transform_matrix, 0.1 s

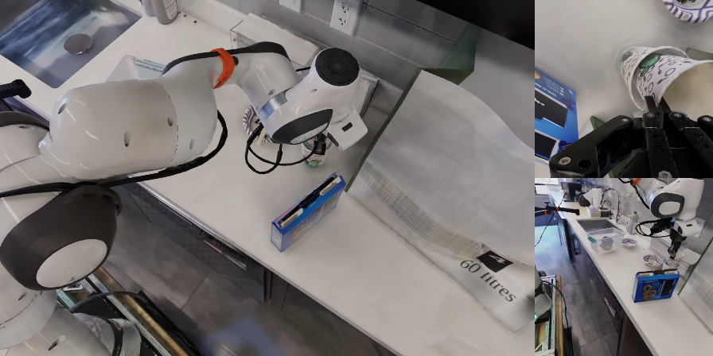R 665 -77 177, 22 12 -97, 83 50 25, 6. Camera 201 -308 949, 35 29 -89, 66 -75 1
matrix: -0.509 0.832 0.223 0.665 0.861 0.496 0.116 -0.077 -0.014 0.251 -0.968 0.177; gripper: 0.006

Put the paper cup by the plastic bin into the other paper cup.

matrix: -0.507 0.827 0.244 0.663 0.861 0.496 0.111 -0.078 -0.029 0.266 -0.963 0.162; gripper: 0.007
